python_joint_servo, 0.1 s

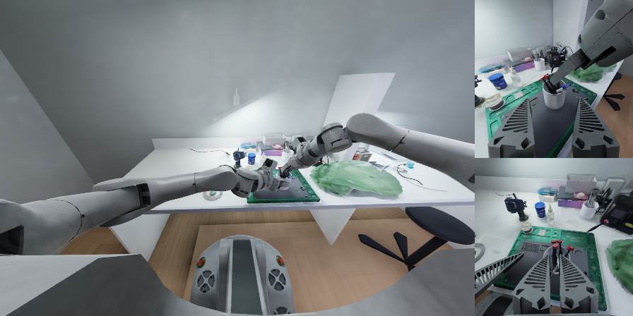R joints -31 -71 -51 -114 117 -52 -46, 360 -249 153, 59 12 -80, 19 -98 0, 23. L joints 32 30 78 -111 -76 28 39, 316 -196 127, 64 -58 -50, -67 -74 0, 118. Base. Camera -236 28 577, 87 -1 -50, -2 -100 0
right.servo_j([-0.542, -1.241, -0.898, -1.984, 2.042, -0.901, -0.810])
right.gripper.move(0.023)
left.servo_j([0.551, 0.516, 1.366, -1.932, -1.321, 0.486, 0.688])
left.gripper.move(0.118)
base.move(0.000, 0.000, 0.000)

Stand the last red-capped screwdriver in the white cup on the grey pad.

right.servo_j([-0.515, -1.277, -0.877, -2.020, 2.126, -0.919, -0.855])
right.gripper.move(0.024)
